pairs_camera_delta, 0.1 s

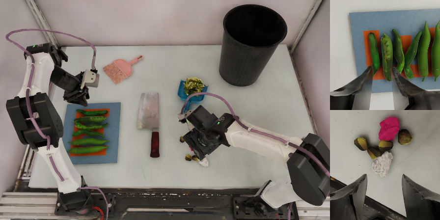R 138 148 955, -18 28 94, 78 -55 31, 50. L -292 -38 981, 59 43 69, -1 85 -52, 26. Camera 968, -2 -51 -86

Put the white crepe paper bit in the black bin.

R: position x=+7 y=+19 z=+11 rotation rx=-2.7 ry=+2.1 rz=-1.7 grip=+1 | L: position x=+0 y=+0 z=+0 rotation rx=+0.0 ry=+0.0 rz=+0.0 grip=+1
